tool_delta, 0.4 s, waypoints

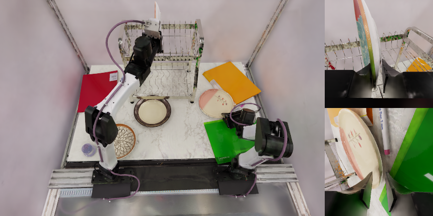R 357 947 515, -1 62 78, 29 75 -59, 27. L -23 539 711, 29 -9 95, 96 -1 -29, 13. Camera 970, -1 85 52, 100 1 0

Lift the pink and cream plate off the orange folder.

R500504508500502500492 L496502493499499503487
